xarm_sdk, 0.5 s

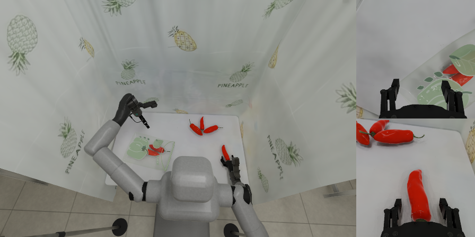R 299 -305 32, 91 8 -41, 13 -99 9, 67. L 481 297 162, 1 -19 -98, -81 -58 10, 72. Camera -104 46 1236, 51 2 -86, 4 -100 1
right.set_servo_cartesian([298.9, -304.8, 32.4, 167.5, -65.3, 18.8])
right.set_gripper_position(790)
left.set_servo_cartesian([480.5, 296.9, 162.4, 174.0, -9.3, -53.1])
left.set_gripper_position(843)

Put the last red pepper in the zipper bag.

right.set_servo_cartesian([294.1, -308.5, 20.6, 167.6, -65.3, 18.4])
right.set_gripper_position(321)
left.set_servo_cartesian([480.3, 297.1, 162.2, 174.0, -9.2, -53.0])
left.set_gripper_position(850)
